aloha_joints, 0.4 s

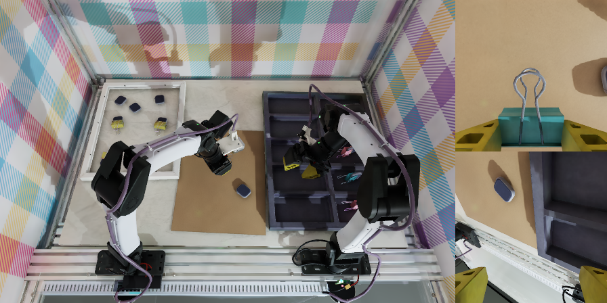R joints 4 96 72 -79 -35 1, 245 -194 141, -21 56 -80, -9 -83 -55, 68. L joints -39 107 77 -43 5 20, 309 39 76, 16 -24 -96, -86 -51 -2, 42. Camera -167 10 960, 51 0 -86, 0 -100 -1
[-0.675, 1.865, 1.338, -0.754, 0.083, 0.348, 0.45, 0.068, 1.676, 1.265, -1.377, -0.603, 0.024, 0.73]

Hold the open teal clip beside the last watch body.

[-0.697, 1.797, 1.255, -0.491, 0.459, 1.086, 0.32, 0.187, 1.696, 1.175, -1.131, -0.974, -0.139, 0.73]
